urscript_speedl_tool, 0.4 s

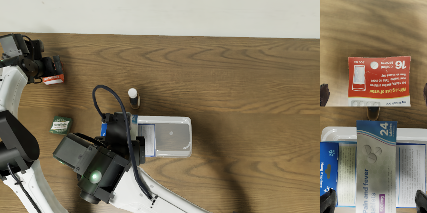R -95 578 103, 4 88 48, 100 -4 -1, 78. L -434 713 416, -11 85 52, 98 0 21, 90. Camera 765, 0 94 34, 100 0 0

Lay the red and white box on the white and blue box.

speedl(in_tool([-0.001, 0.001, 0.001, -0.01, -0.01, -0.01]), a=5) # right
rq_move(45) # right
speedl(in_tool([0.000, 0.000, 0.000, 0.00, 0.01, 0.00]), a=5) # left
rq_move(57) # left
